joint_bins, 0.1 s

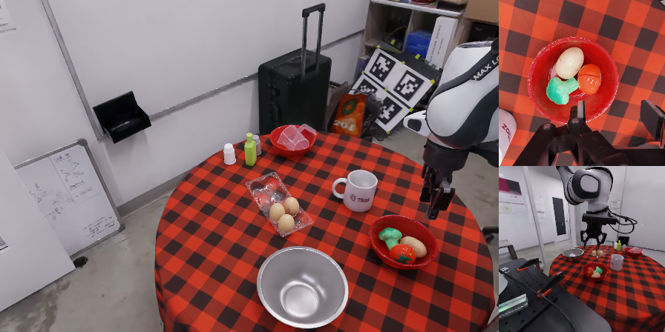R joints 4 13 -19 -144 17 150 -63, 422 -114 199, -7 10 -99, -53 84 12, 59. Camera 302 505 750, 58 -51 -63, -69 -72 -4

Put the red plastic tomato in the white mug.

125 135 132 130 134 132 122 171
